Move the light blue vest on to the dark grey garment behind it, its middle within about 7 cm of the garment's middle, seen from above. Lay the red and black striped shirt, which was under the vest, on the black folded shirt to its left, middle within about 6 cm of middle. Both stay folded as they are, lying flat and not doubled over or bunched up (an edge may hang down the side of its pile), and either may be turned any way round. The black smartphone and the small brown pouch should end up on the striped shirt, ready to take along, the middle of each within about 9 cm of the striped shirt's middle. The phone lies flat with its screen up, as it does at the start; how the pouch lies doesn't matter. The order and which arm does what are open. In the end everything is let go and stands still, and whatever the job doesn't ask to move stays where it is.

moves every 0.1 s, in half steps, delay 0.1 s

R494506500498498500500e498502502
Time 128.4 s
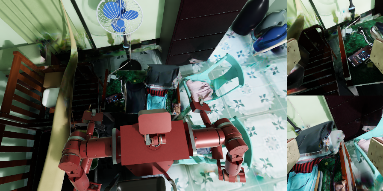C569 R604781353491538592594534495074e619755214 L400783335494540592595531493074e402753196

R480524498494494498500e491508507
R458540501489488493500e485518517
R434556501483482489500e478526528
R412568499479474484500e471532538
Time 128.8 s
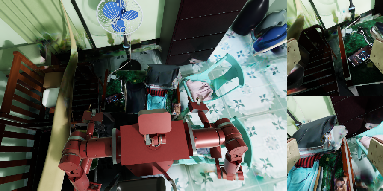C569 R597787353487544589595530499074e617757217 L400783335494540592595531493074e402753196

R394576495477468482500e464536545
R380578490476462478500e460538553
R371574485476454474500e457538563
R369568479478448472500e456536569
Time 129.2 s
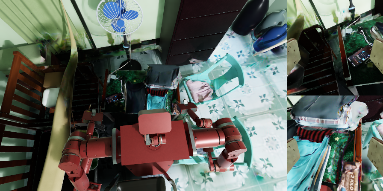C569 R570805351472563572596513526074e609766230 L400783335494540592595531493074e402753196

R372562471479446468500e454534572
R380552466481442464500e451530578
R396542465483440460500e451524582
R415532465485442461500e453518582
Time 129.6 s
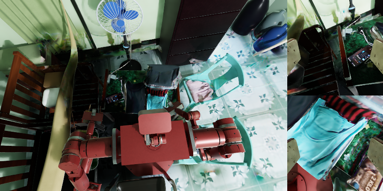C569 R545817344466581547577495564074e600772246 L400783335494540592595531493074e402753196

R433522466487442459500e453512582
R452512470489446457500e455508581
R470504475491450457500e458502577
R485496483493456459500e462498569
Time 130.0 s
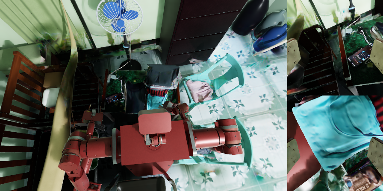C569 R535820338476592530545483588074e592774260 L400783335494540592595531493074e402753196

R497490490495464463500e467494562
R504486494495470467500e470494552
R506486497496478472500e474492542
R506488498498486480500e482494529
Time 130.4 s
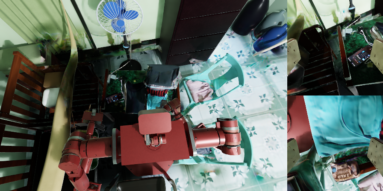C569 R535818337497597523513478597074e585773273 L400783335494540592595531493074e402753196

R504492498497492490500e489496515
R500498496e496498506
R498500496
R498500496
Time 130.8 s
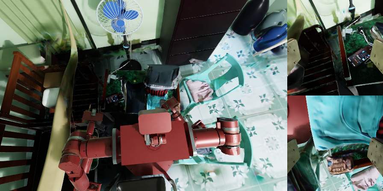C569 R536817337501598522508478597074e584773276 L400783335494540592595531493074e402753196

R498502496
R498502496
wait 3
R494514498e502500498
R481548490500498498500e505502492
R469588481e509504489
R468608471e511506487
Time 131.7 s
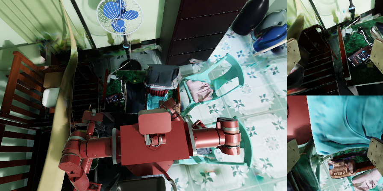C569 R533824336502598522507478597074e584773276 L400783335494540592595531493074e402753196

R475600468e511506487
R486568475e509504491
R495528490e504502494
R500506498
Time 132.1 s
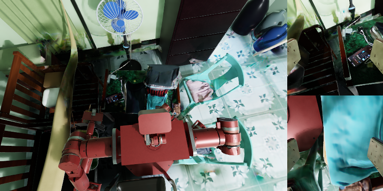C569 R528841330502598522507478597074e585773274 L400783335494540592595531493074e402753196

hold
hold
hold
R500510500500502502480
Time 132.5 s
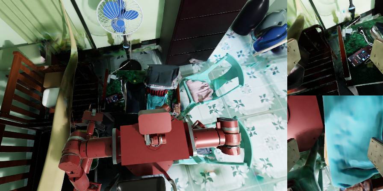C569 R528841330502598521507478597074e586773274 L400783335494540592595531493074e402753196

R500520500500502502480
R502514498500500500493
R502512500500500500477
R500518500500500500478
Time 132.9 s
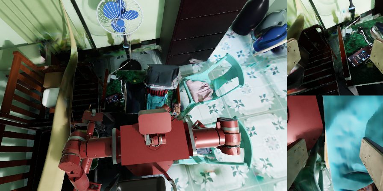C569 R528844330501598522508478597042e586774273 L400783335494540592595531493074e402753196

R500516498500500500492
R500514500
R500514500e509502509
R500514500e509502511
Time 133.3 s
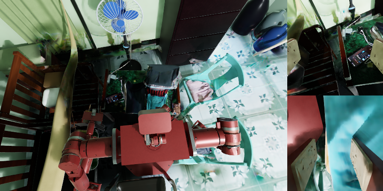C569 R528848329501598521508479597035e586774273 L400783335494540592595531493074e402753196

R502508502
R500502500500500500466
R500500500500500500466
R500500500500500500491
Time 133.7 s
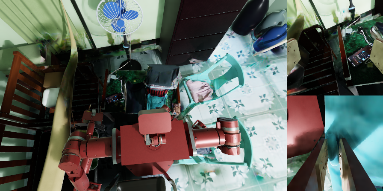C569 R528849330501598521508479597010e587774274 L400783335494540592595531493074e402753196

R500500500500500500491
R500500500500500500491
R500488498
R500476496
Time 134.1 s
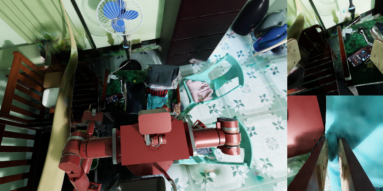C569 R528849330501598521508479597010e587774274 L400783335494540592595531493074e402753196

R500484496
R500484496
R500476494
R500484496
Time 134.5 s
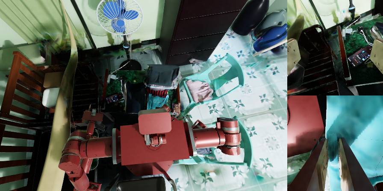C569 R528844329501598522508478597009e587774274 L400783335494540592595531493074e402753196

R500496500
hold
hold
hold
R497486510504498500492e500500504
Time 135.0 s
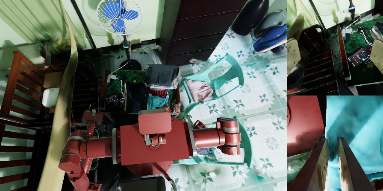C569 R528843328500598522507478597009e587774274 L400783335494540592595531493074e402753196

R489446535512496501492e497498518
R483396563520496500492e489494539
R479350583530496500492e481488557
R479316583536496501492e479484566
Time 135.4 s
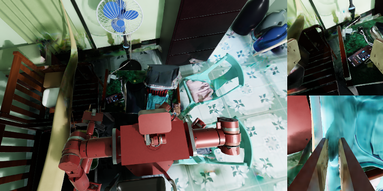C569 R526827338500595532506468595009e586773279 L400783335494540592595531493074e402753196

R486298569540498501492e476478574
R496294550542498503492e476472576
R508306529540500505492e478470572
R515332509536502507492e479468566
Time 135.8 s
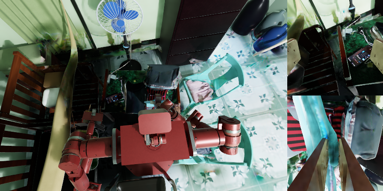C569 R524785350498582558506442582009e581768294 L400783335494540592595531493074e402753196

R518364495529502508492e481470555
R517402489522500506492e485476541
R511444493512500503492e490484523
R504480498e497494510
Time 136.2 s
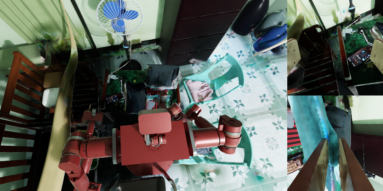C569 R528760349495569572509429569009e578763304 L400783335494540592595531493074e402753196

hold
hold
hold
hold
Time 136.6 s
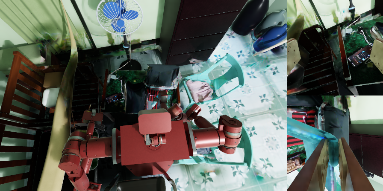C569 R528758349495569573509428569009e577762305 L400783335494540592595531493074e402753196

hold
hold
R498498506e502500500
R496496526504500500492e502498506
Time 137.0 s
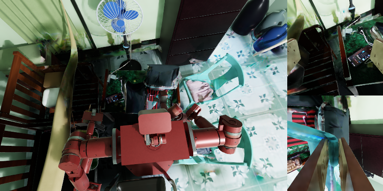C569 R528758349495568573509428569009e577762306 L400783335494540592595531493074e402753196

R492494553506502498492e503494512
R491490580506502498492e501490518
R492486602508502497492e502488522
R496486620510504497492e504484526
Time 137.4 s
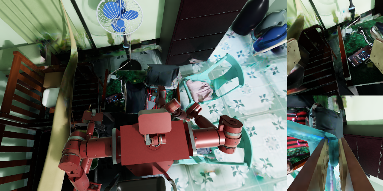C569 R526757362496565576509425565009e578760308 L400783335494540592595531493074e402753196

R501486635510504497492e504482530
R508488647510502497492e505478535
R515488656510502497492e507476537
R525490659512502497492e505474537
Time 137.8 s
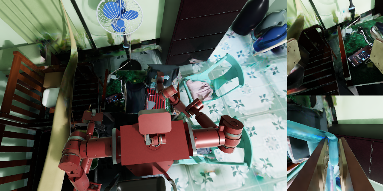C569 R527754396500559581508419558009e579756316 L400783335494540592595531493074e402753196

R533492655512502499492e507474535
R540496648510502499492e507472537
R545500640510502499492e505470535
R548502628510500499492e505470533
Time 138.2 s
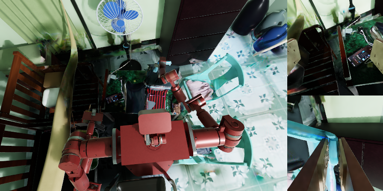C569 R534753424501553585507415552009e580751322 L400783335494540592595531493074e402753196

R547504614508500501492e508470531
R544504600508500501492e506472529
R539504583508498501492e506474525
R533506567506498502492e506478521
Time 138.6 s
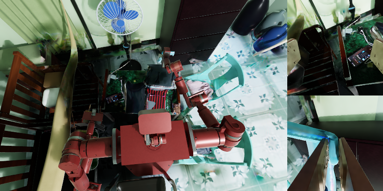C569 R543754448501547588507412547009e581745328 L400783335494540592595531493074e402753196

R528506552e505482516
R519504536504500500492e503486512
R510500519e502494506
R503500506e500498502
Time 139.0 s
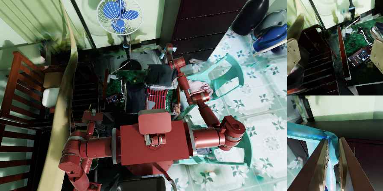C569 R548756457500545589507411545009e582741331 L400783335494540592595531493074e402753196

hold
hold
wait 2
R502504496e504504498
R505514482500502502492e515518491
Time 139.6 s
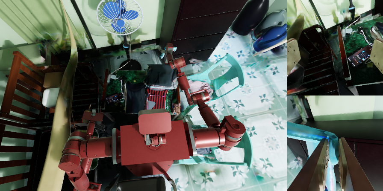C569 R549755458500544590508411544009e583742331 L400783335494540592595531493074e402753196

R509528461498504502492e528534482
R507546436496504500492e538546473
R499566412494504500492e549554464
R487584389490502499492e556558456
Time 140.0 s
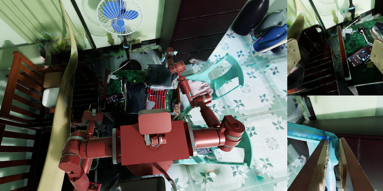C569 R549763445502546589510412546009e590750326 L400783335494540592595531493074e402753196

R481598370488498499492e558556449
R478604356486494499492e561552445
R480608350484494499492e557546446
R483596358484494499492e548534452
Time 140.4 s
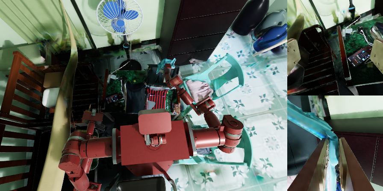C569 R545782420501553585509416553009e600760317 L400783335494540592595531493074e402753196

R490576383486494499492e537524463
R496546429490496499492e524514478
R500518474e507504493
R500504494
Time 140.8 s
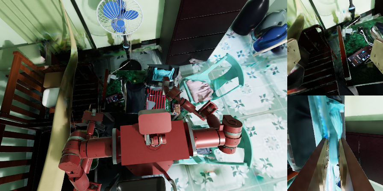C569 R543796399498561579507421561009e607765310 L400783335494540592595531493074e402753196

hold
hold
hold
R498506500498500500492e489504491
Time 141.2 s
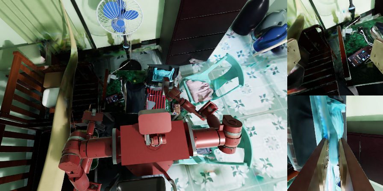C569 R543796399498561579507421561009e606765308 L400783335494540592595531493074e402753196

R494528500490502501492e466516469
R493558491478502502492e440524447
R496582478470502504492e431524432
R501590466471502506492e439518435
